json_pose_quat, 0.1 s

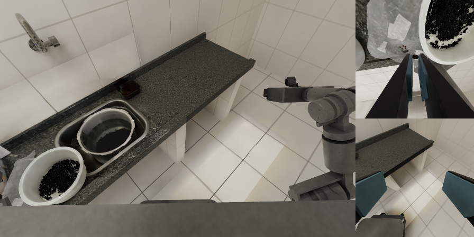R 534 -388 353, 74 1 -67, 2 -100 1, 82. L 207 627 187, -13 -16 -98, 59 -81 5, 7. Base. Camera 77 -2 816, 59 0 -81, -1 -100 -1
{"right": {"position": [0.534, -0.388, 0.353], "rotation": [0.001, 0.915, 0.013, 0.404], "gripper": 0.082}, "left": {"position": [0.207, 0.627, 0.187], "rotation": [0.056, 0.946, 0.306, -0.088], "gripper": 0.007}, "base": [0.000, 0.000, 0.000]}

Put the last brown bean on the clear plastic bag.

{"left": {"position": [0.202, 0.630, 0.150], "rotation": [0.068, 0.955, 0.280, -0.077], "gripper": 0.005}}
